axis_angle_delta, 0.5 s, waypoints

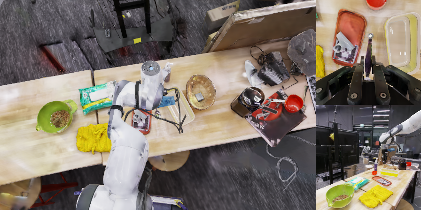R 583 -89 196, -2 -2 -100, 32 -95 2, 15. Camera 244 -139 1216, 29 3 -96, 9 -100 0

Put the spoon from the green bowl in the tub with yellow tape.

position: 3.3 -13.6 -4.0; rotation: -0.05 0.29 0.95 13.1; gripper: 0.0
